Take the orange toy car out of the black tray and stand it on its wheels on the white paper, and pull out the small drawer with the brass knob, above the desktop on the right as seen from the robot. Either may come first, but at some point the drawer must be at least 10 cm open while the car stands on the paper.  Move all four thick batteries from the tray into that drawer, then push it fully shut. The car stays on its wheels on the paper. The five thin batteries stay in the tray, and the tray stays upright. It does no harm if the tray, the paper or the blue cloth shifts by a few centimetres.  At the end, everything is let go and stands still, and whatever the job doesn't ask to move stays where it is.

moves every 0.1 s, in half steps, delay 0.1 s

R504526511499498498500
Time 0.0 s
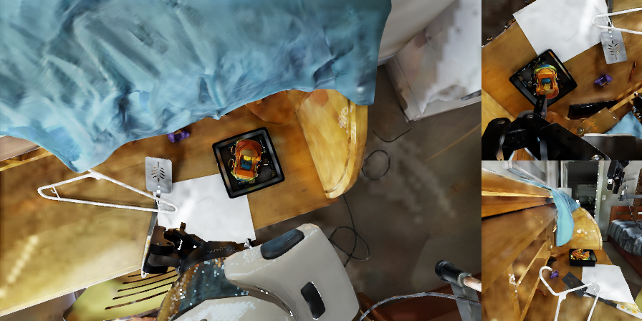C584 R493592234487598513405484527081e474522109

R508552523497498497500
R513578536496496495500
R518592544496494495500
R519598548495494493500
R519598548495492493500
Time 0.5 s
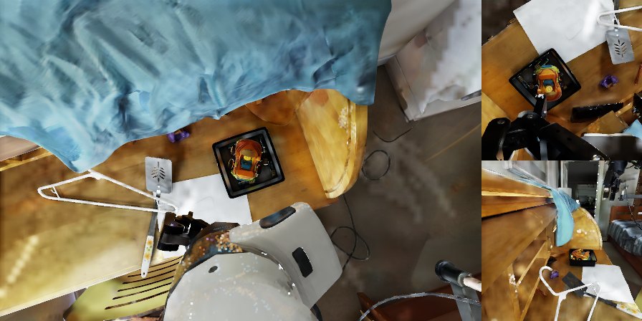C584 R494602238488599512405485527081e475522114

R521594548495492493500
R521592548495492493500
R521590548495492493500
R521590548495492491500
R522590549495492491500
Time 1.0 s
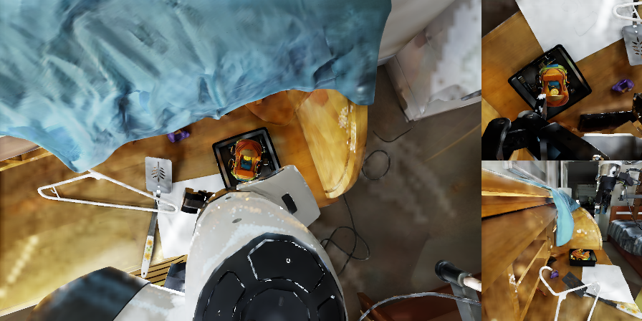C584 R496618244490599509404488525081e475523125

R523588551495490491500
R524588555495490493500
R525586557495492493500
R525588559495492493500
R524588561495492493500
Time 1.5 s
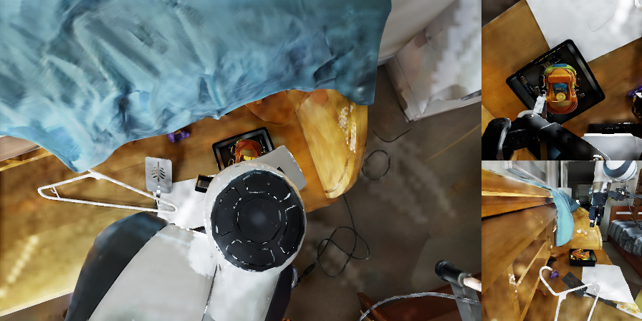C584 R499636251494600506403492523081e476526140

R524588561495492491500
R524590561495492491500
R524584560495492493500
R522576556495492493500
R520564550496492495500
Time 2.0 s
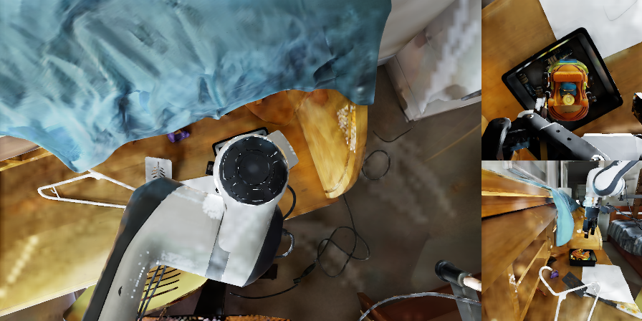C584 R501651258497600503402496521081e477531153

R515540541498492494500
R514530538499492496500
R512524534499494496500
R511522530499494496500
R512522528499494496500
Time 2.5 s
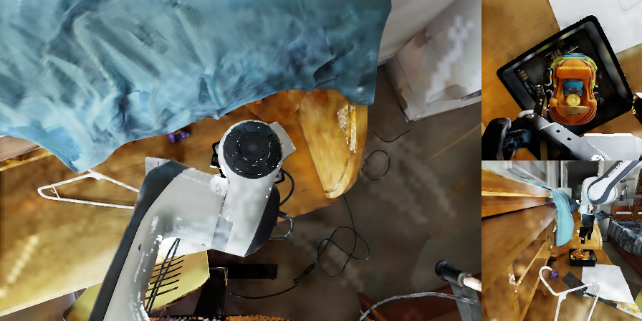C584 R503661262498600501402498519081e478537162

R511522526499494496500
R511522526499494496500
R511520526499494498500
R509520526501494497500
R509514524
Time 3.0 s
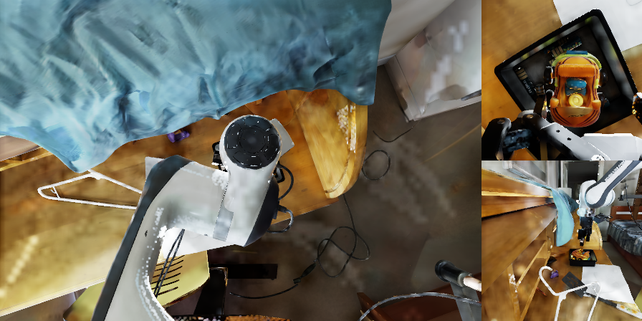C584 R504664264499600500402499518081e478539165

R507510521
R506504517
R506502517
R505500515
R505500515
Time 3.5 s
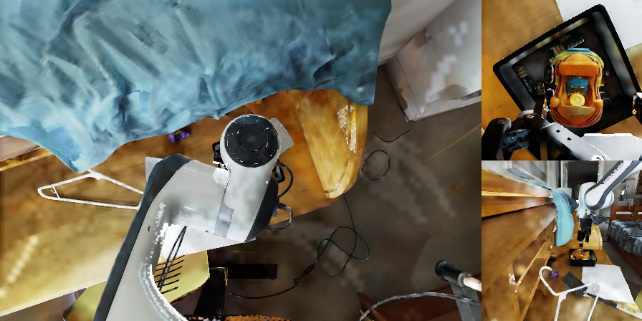C584 R504666265499600500402499518081e478540166

R505502513
R505502509
R504502505
hold
hold
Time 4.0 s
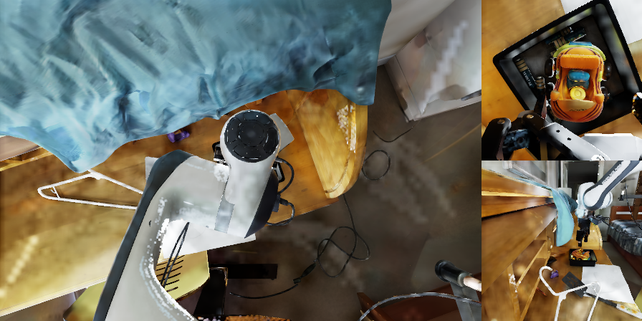C584 R505666267500600501401500516081e478541167

hold
R501498496
R499498496
R499498496
R499498496
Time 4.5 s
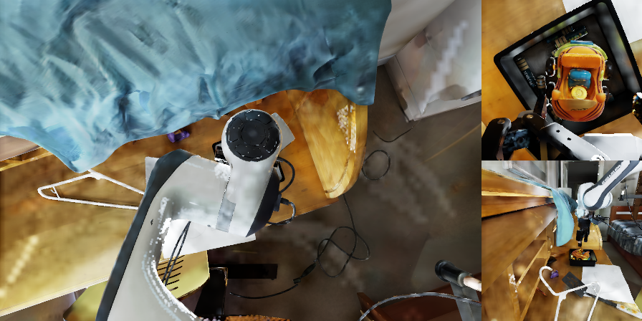C584 R505666267500600501401500516081e479541167

R499498496
R499498496
R499498496
R499498496
R499498496
R499498496
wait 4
R500524500
R500548500
R500550500
R501564504
R503566508
R502564510
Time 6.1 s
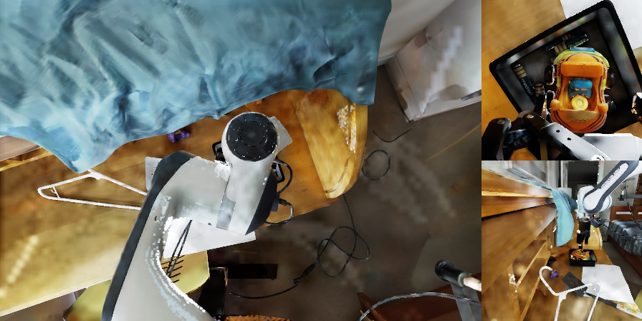C584 R505671266500600499401500516081e479543169

R502552512
R502546512
R502540512
R502536512
R500534513
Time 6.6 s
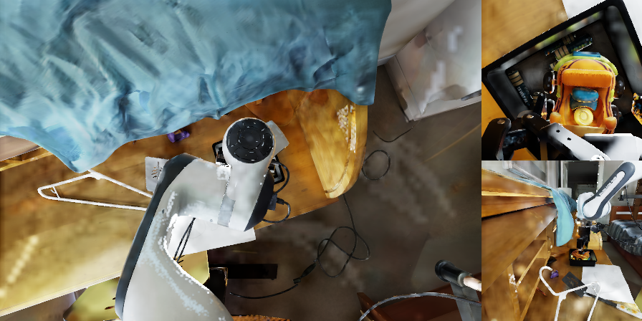C584 R505678266500600498401501516081e479546172

R500534513
R500534513
R501534515
R501528515
R501524515
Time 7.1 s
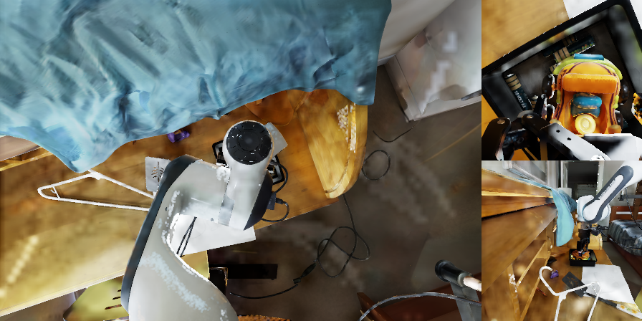C584 R505682266501600498401501515081e480547174

R501518515
R501516515
R501514515
R501514515
R500514513503502501460
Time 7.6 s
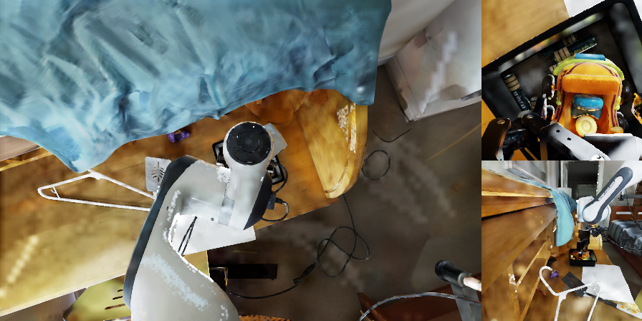C584 R505683266501600499401501515081e480548174

R501510508503502501460
R501506508500502500460
R500502506500500500460
R501502502500500500460
R500502500498500501460
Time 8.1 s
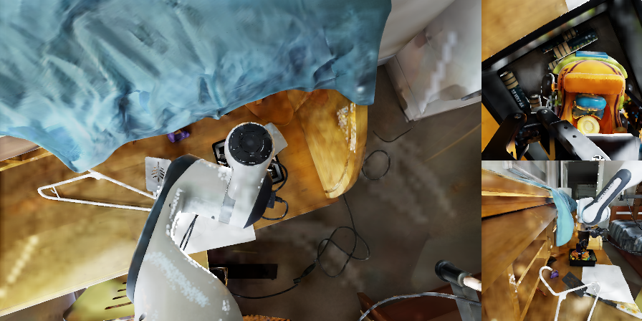C584 R505684267500600500401500516062e480549175

R500502500498500501460
hold
hold
hold
hold
hold
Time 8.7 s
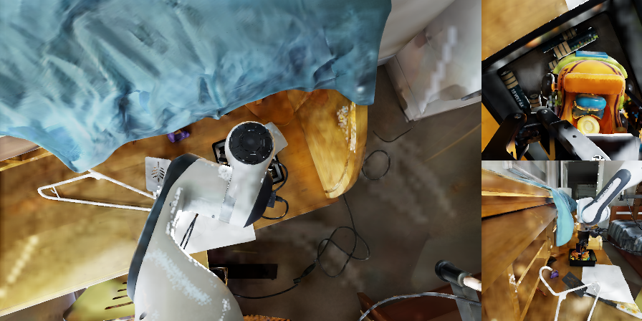C584 R505684268500600500401500516062e480549175

R499474498
R499444498
R499412496
R497382492
R480384467501498497490
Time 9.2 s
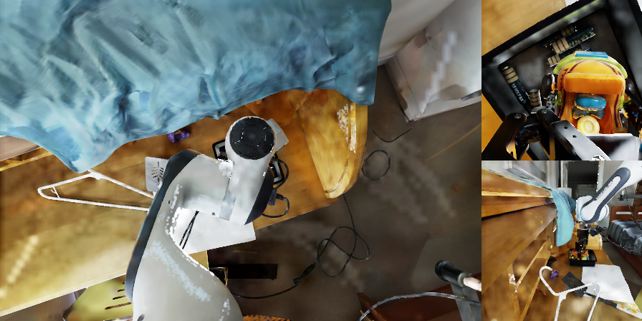C584 R505681269499600499401499516062e480548174

R464398441501494496490
R456424424499492492490
R446450403498492490490
R440466392498492490490
R440474388500492489490
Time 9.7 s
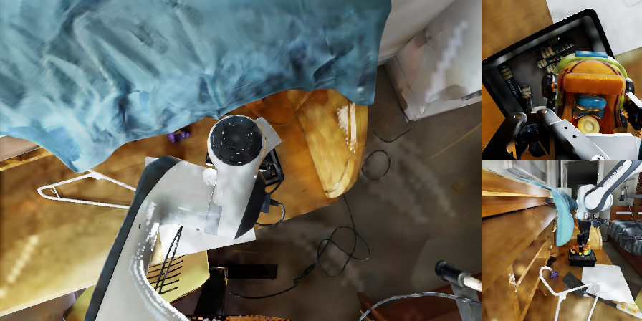C584 R498669264499600499401499511062e477540166

R456474407503496490490
R456474407505496490490
R454472406505496490490
R447474400505494490490
R454474414505496492490
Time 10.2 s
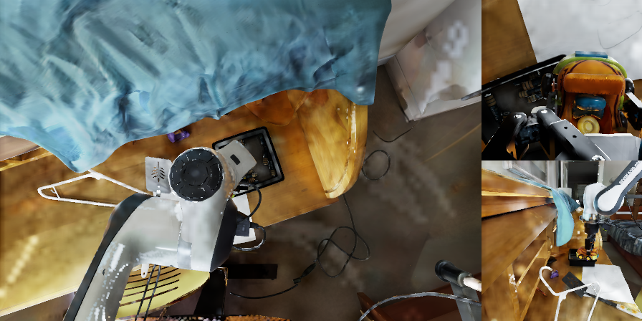C584 R488669251503600497400503505062e474534158

R451474411505496492490
R450474408505494492490
R443476401505494492490
R452478415506496494490
R454498419506496494490
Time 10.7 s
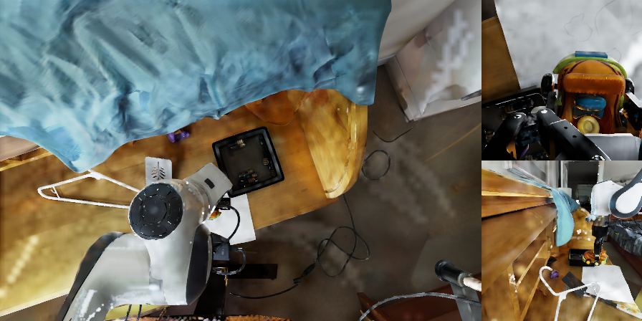C584 R479669239506600497400506500062e471530150

R457518422508496493490
R467520433507496495490
R475536447507498495490
R485540463506500498490
R493542475506502498490
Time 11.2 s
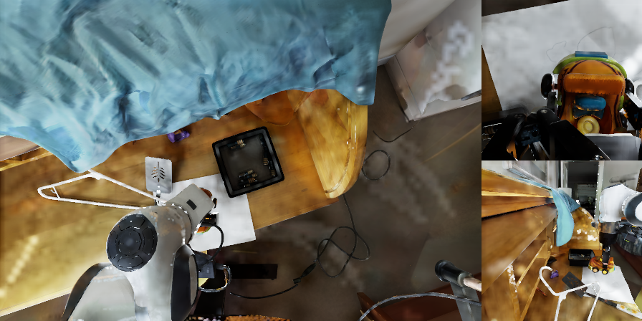C584 R472674230508600498400508496062e470528147

R495546481506502498490
R496542484505502496490
R497536486505502496490
R498526488505502496490
R496516489506502498490
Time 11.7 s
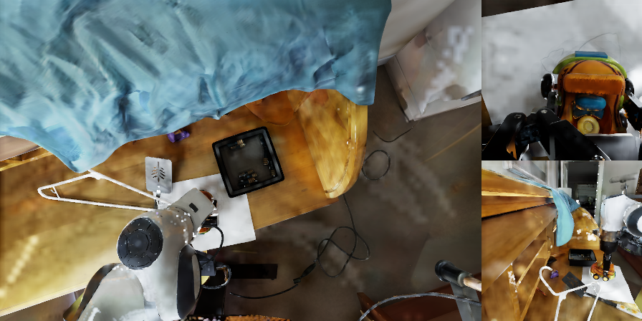C584 R472683229508600498400508496062e469531153

R497512491506502498490
R497508491
R497510491
R499510492
R499506492
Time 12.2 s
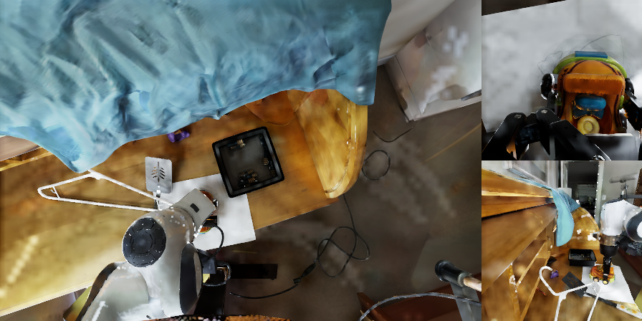C584 R472686229508600499400508496062e469533156

R498500490
R498500490
R498500488
R498500488
R498500488
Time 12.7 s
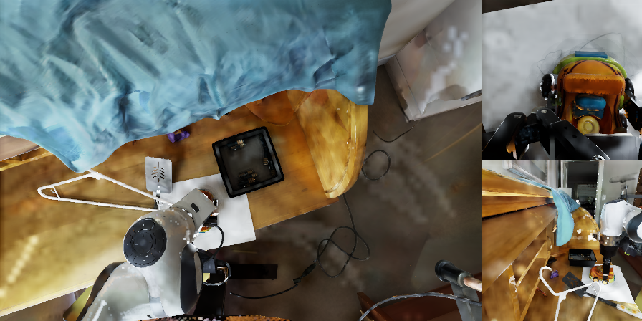C584 R472687229508600499400508496062e469533156

R500500487
R500500487
R500498487
R500498487
R500498487
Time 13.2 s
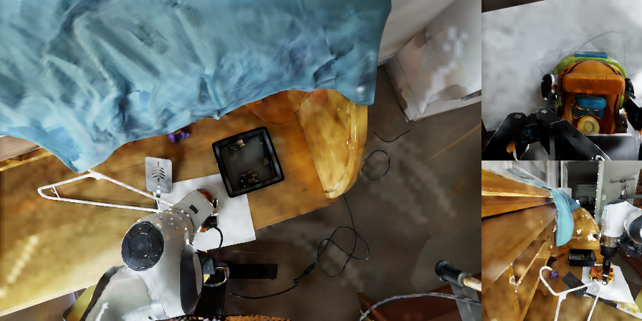C584 R472687229509600501400509497062e469533156

R500498487
R500498489
R500498494
hold
hold
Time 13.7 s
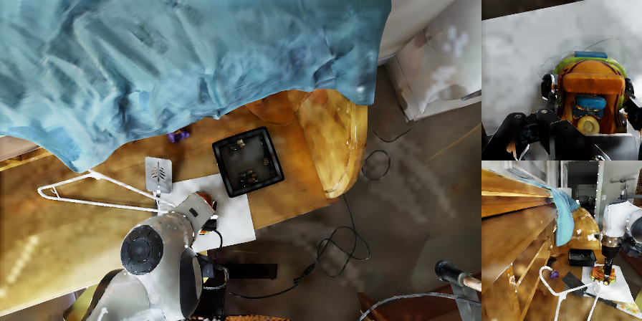C584 R472687227509600501400509497062e469533155

hold
hold
hold
R502498510500500500519
R500500517500500500519
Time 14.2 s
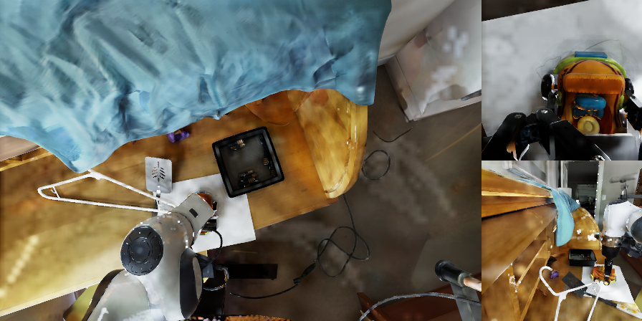C584 R472687227509600501400509497062e469533155

R500500517500500500519
R500498517500500500513
R500468513
R502436510
R510408522503498501500
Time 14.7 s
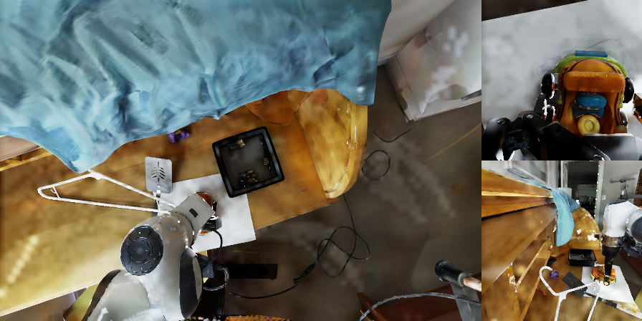C584 R472686227509600501400509497081e469532154

R519386534505494502500
R532410554508488505500
R545442571509484507500
R556474584510480509500
R547496570507484508500
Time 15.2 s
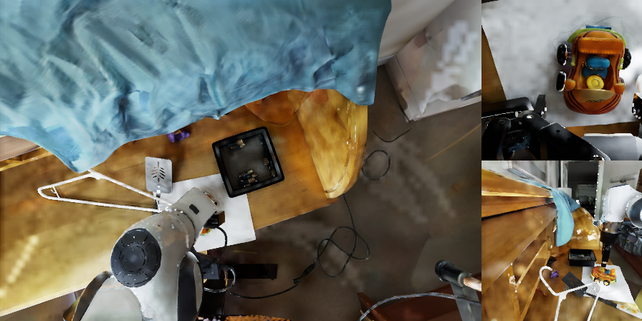C584 R475672234507600506401508494081e471528146

R546506581509484507500
R543514591512482509500
R546514605512480510500
R534514590509482507500
R538514595512482509500
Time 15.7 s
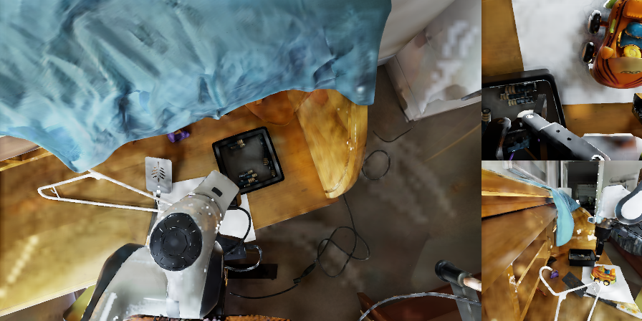C584 R484672244503599512401505485081e473530151

R535514596512482509500
R535512596514482510500
R535512592512484509500
R525510574509488507500
R520510567509488507500
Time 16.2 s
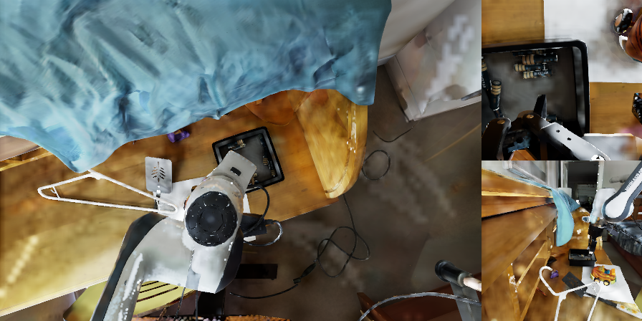C584 R491673255499599517402503478081e477534157

R513508561509488507500
R512506557509490507500
R513504555508492505500
R512504551508492505500
R511504549508492505500
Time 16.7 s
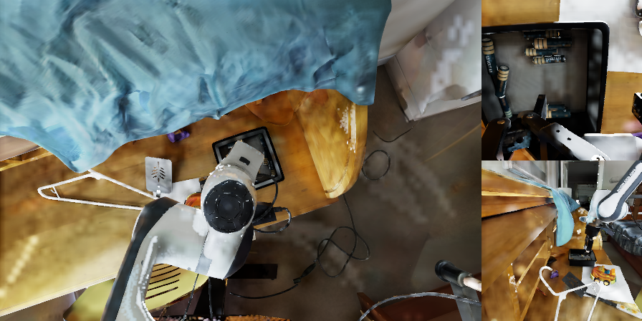C584 R494674261496598519404502474081e480537161

R511504547508492505500
R511504547508492505500
R509502543506494506500
R505502538506494506500
R504502535506496504500
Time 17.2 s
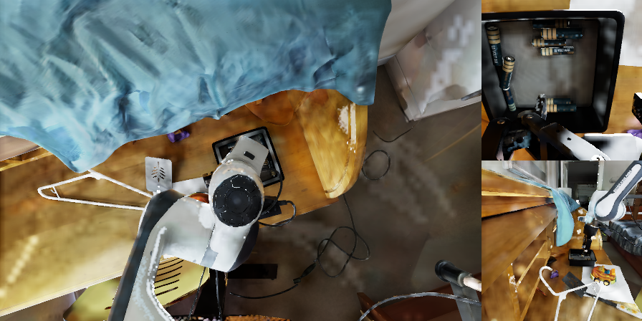C584 R496674264495598521404501471081e481538163

R500502530504496505500
R499500528504496505500
R499500528504496505500
R499500528504496505500
R502502523
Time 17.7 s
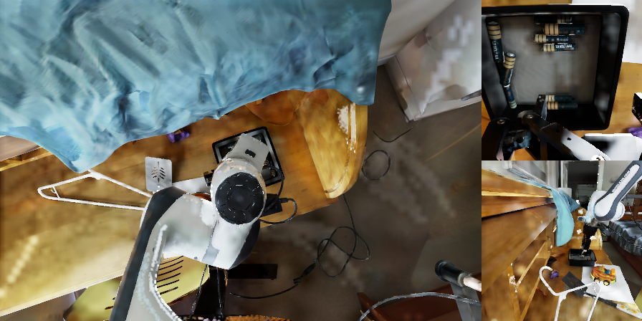C584 R496674266494597522404501470081e482539164

R502502516
R501502508
hold
hold
R496498495
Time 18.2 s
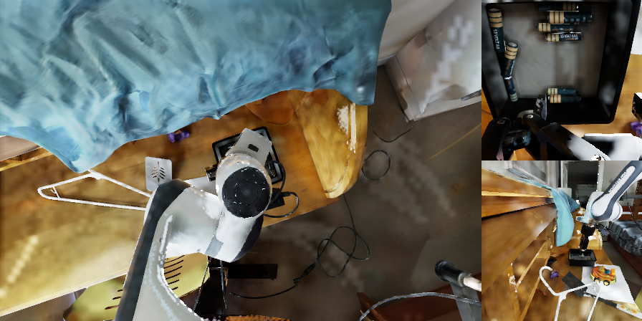C584 R497675269493597523405500469081e483540165

R498498494
R500498494
R501498496
R501496496
R501496496
R501496496
R501496496
R501496496
R501496496
R501496496
R501498496
R501500496
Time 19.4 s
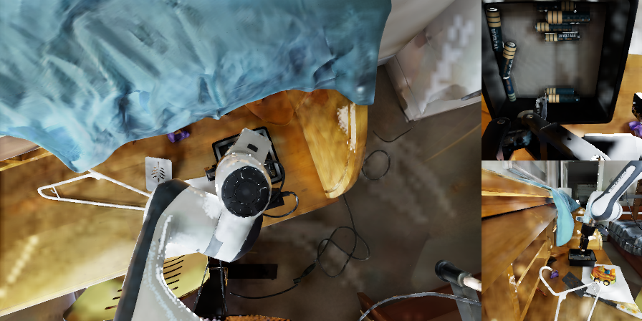C584 R496674269492597523405500469081e483540165

R501500496
R501502496
R501500496
hold
hold
hold
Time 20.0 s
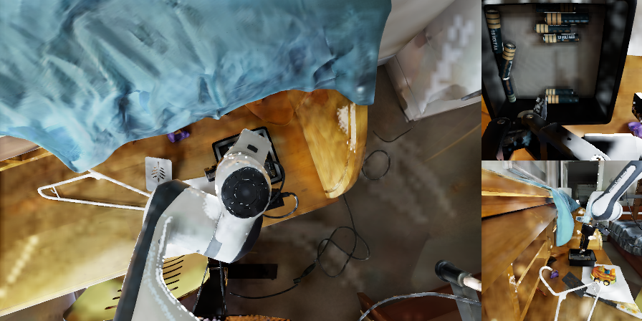C584 R496674268492597523405500469081e483540165

hold
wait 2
R504512518502500499487
R510522533504500501487
R515532548507498502490
R519542563509498501500
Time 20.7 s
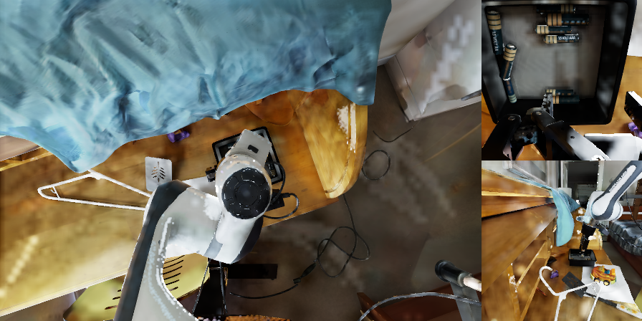C584 R497674268492597523405500469068e483541165

R522552573510496503500
R520556580510496503500
R510562575510496503500
R501564568507498502500
R496554554507498502500
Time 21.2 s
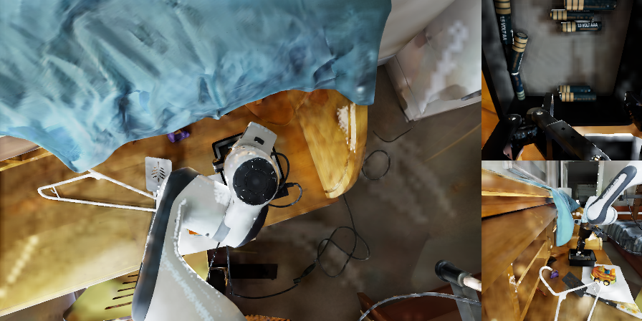C584 R500680275492596525405500469068e486546171

R492550548505498502500
R490544544505498502500
R491538541505498502500
R493538539506498500500
R494536536506498500500
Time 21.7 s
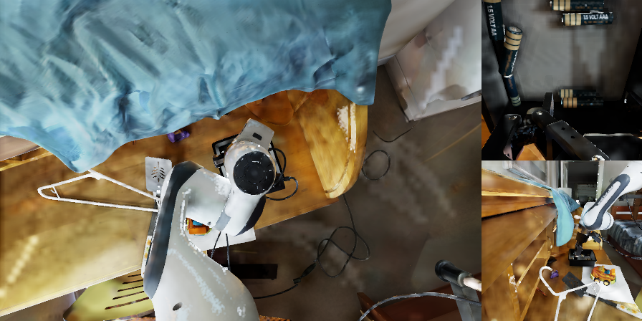C584 R499687278491596525405499469068e487551176

R495534534
R494534532
R494534532
R494534532
R494528532
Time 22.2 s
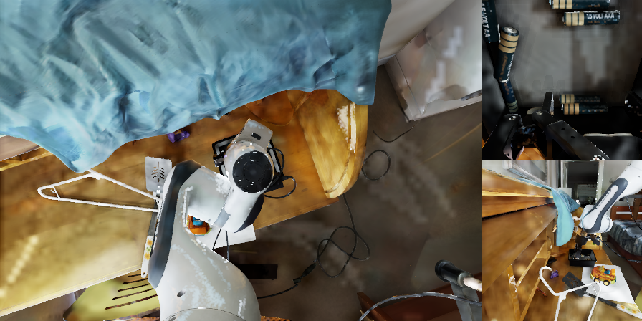C584 R499691279491596526405500469068e488554178

R494522532
R496518529
R496514529
R495514527
R497514527
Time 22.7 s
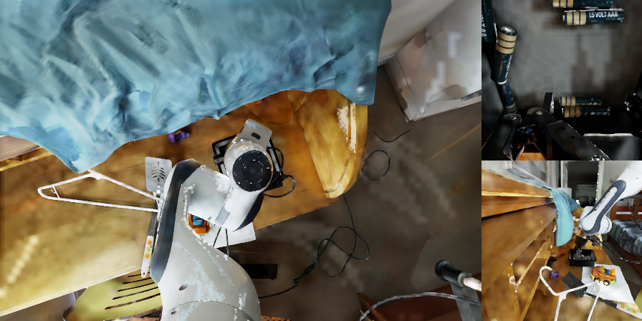C584 R498692280491596526405500469068e488555179

R495516523504498501460
R499514515503498501460
R501508508500498500460
R503506501500500500460
R501504497498500501460
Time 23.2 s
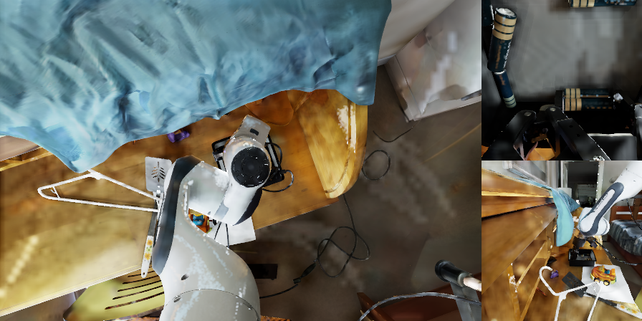C584 R498693284491596528405501468049e488557180

R501504496498500501460
R501504496498500501460
R501504496
R501504496
R501504496
R501504496
R501504496
R501504496
R501504496
R501504496
R501504496
R501504496
R501504496
R501504496
R501504496
R501504496
R501504496
R501504496
R502486493
R502466493
R506452481
R511440471
R518448445
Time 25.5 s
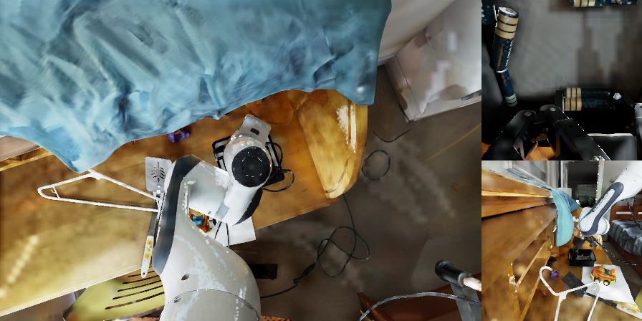C584 R498692284491595529405501468049e488557180

R522458424
R518470419
R514480421
R510484428
R507486436
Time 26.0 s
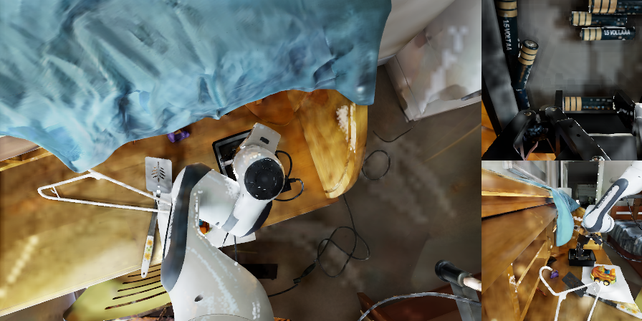C584 R503690277491596528405500468049e491553176

R505484443
R501486455
R498486465
R495490470
R495492474
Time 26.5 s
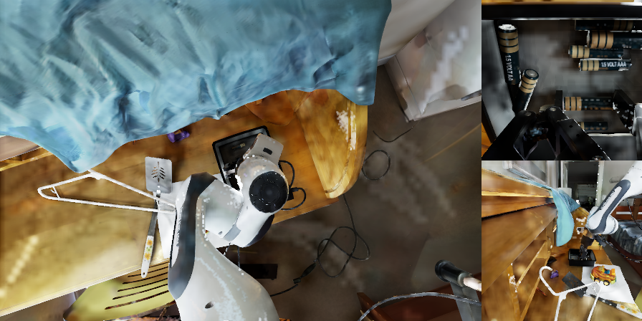C584 R505693272490596527405500467049e493552175

R498496475
R498498475
R498498475
R498498475
R498498475
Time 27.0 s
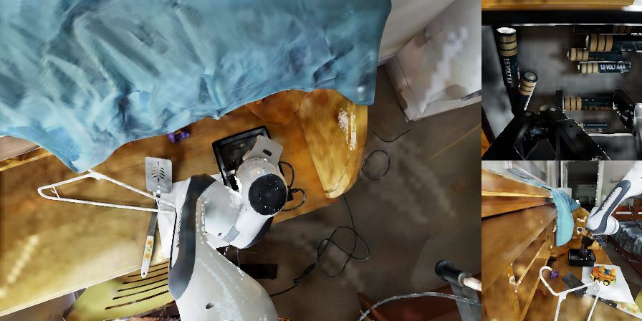C584 R505693272491596528405500468049e493552175

R498498475
R498496475
R496498478
R496498478
R497498480
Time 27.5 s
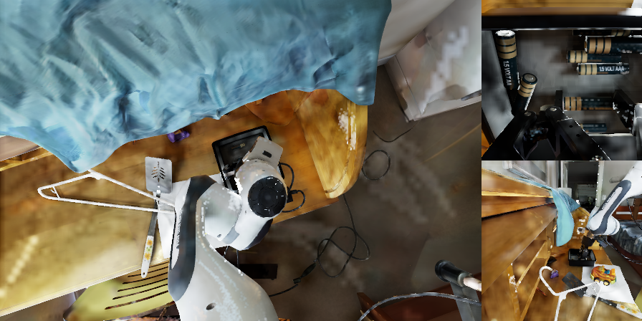C584 R505693271491595529405500468049e493552174

R498498482
R497498486
R499498492
hold
hold
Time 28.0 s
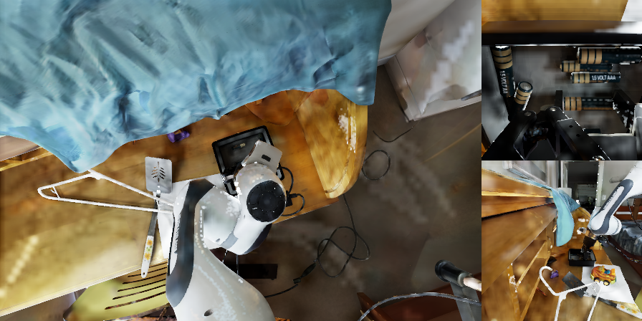C584 R504693269491596528405500468049e493551173

R501498504
R501498504
R500500500500500500514
R499502498500500500512
R499500498500500500512
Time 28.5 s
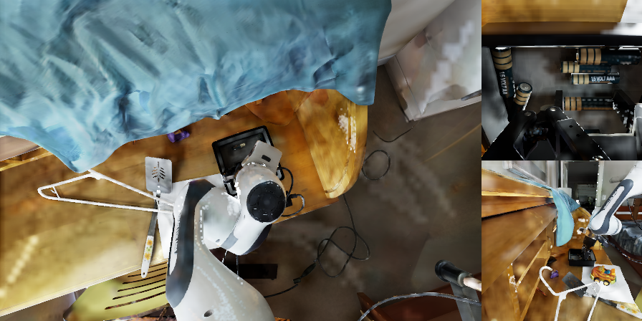C584 R504693268491596527405500468052e493551173

R500500500500500500506
R504470499
R507444491
R508410487504500501488
R506382487505500502488
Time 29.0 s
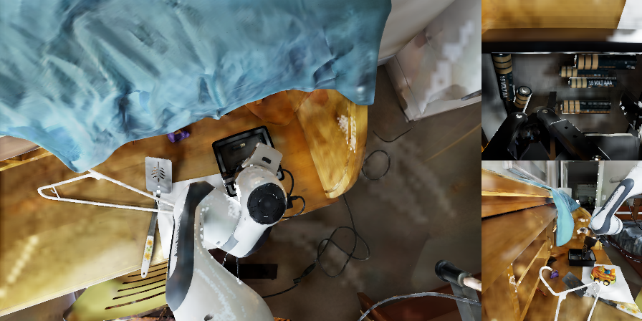C584 R505692267491596527405500468060e493549172

R494364513517500507490
R482356538529502509500
R474358558536502511500
R474366569538502512500
R476372575542502510500
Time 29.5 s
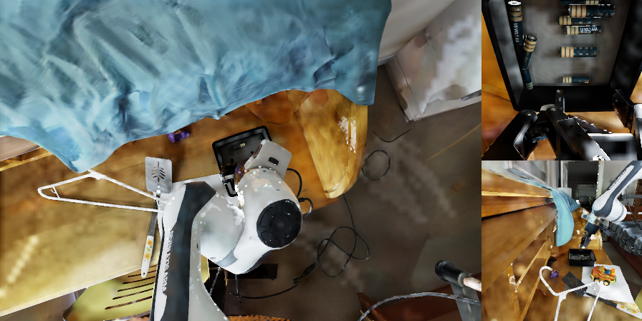C584 R502670272486591539405499468048e493540161

R479376578545502512500
R484388574542502510500
R490398572537504508500
R499430556525504506500
R501458544517504505500
